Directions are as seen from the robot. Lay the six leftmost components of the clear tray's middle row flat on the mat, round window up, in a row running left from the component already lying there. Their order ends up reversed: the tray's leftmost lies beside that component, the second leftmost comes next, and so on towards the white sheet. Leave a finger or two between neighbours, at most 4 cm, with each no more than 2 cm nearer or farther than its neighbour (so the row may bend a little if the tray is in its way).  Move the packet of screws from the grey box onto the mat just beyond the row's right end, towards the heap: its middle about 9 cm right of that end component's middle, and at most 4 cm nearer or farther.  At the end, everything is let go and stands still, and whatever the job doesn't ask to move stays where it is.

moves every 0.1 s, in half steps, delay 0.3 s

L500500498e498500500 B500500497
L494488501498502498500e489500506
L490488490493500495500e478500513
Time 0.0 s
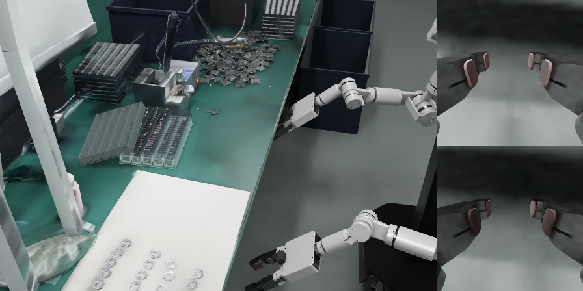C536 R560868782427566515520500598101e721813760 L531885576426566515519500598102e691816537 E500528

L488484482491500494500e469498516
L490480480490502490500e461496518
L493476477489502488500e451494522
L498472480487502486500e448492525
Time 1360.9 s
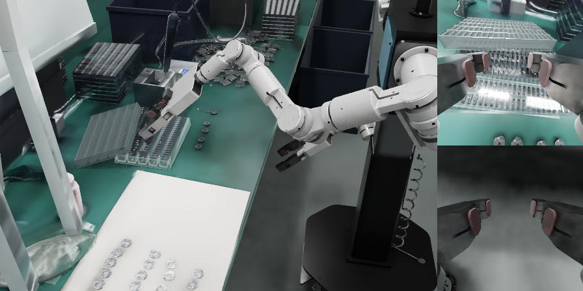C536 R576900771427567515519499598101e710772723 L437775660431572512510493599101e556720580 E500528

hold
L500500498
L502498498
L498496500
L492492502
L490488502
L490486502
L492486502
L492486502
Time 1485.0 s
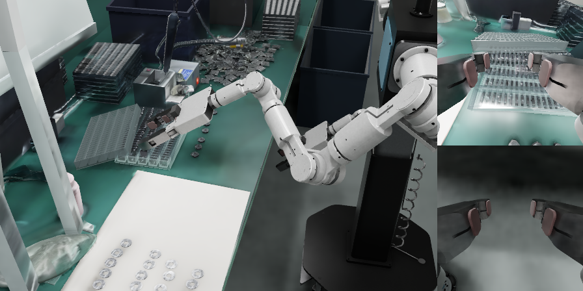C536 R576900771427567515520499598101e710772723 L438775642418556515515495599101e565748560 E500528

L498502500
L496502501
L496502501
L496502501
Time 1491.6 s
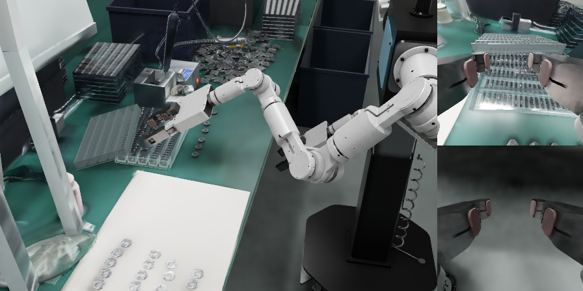C536 R576900771427567515520499598101e710772723 L438773642419557515514495599102e565747561 E500528

L502504500
L502504500
L502502500
L502504500
L500506500
L500506500
hold
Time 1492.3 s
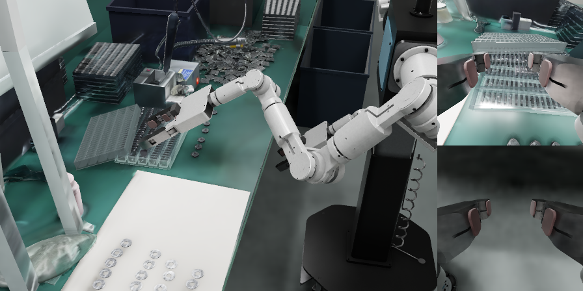C536 R576900771427567515520499598101e710772723 L439774641419557514514495599102e565747561 E500528

L500504500
L500504500
L500506500
hold
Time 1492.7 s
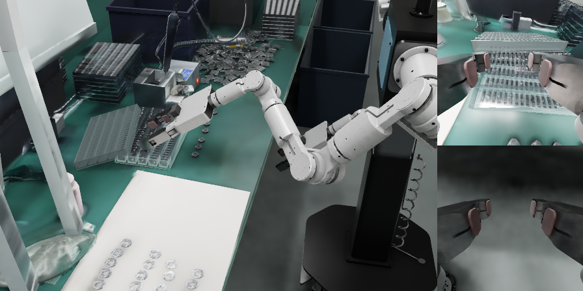C536 R576900771427567515520499598101e710772723 L439775642419556515514495599102e565748561 E500528

L500502500
L500504500
hold
hold
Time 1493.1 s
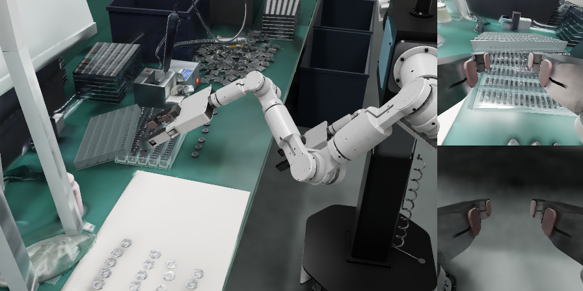C536 R576900771427567515520499598101e710772723 L439775642419556515515495599102e566748560 E500528

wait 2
L498502498
L496504499
L496502501
hold
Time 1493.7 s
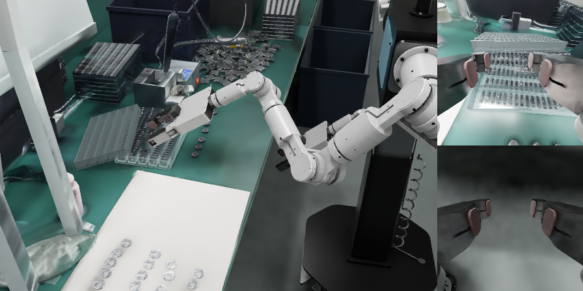C536 R576900771427567515520499598101e710772723 L438775642418556515515495599102e566748560 E500528

L498502500
L496502501
L496502501
L496502501
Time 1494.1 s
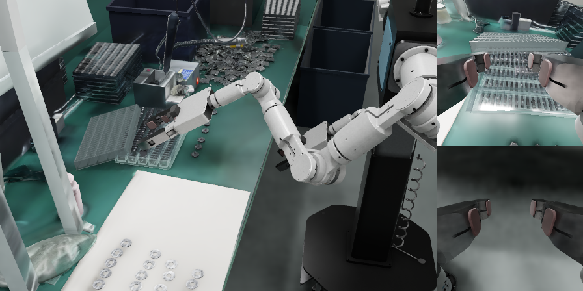C536 R576900771427567515519499598101e710772723 L438775642418555515515496599102e565748560 E500528

hold
L496500501
L496502501
L496502501
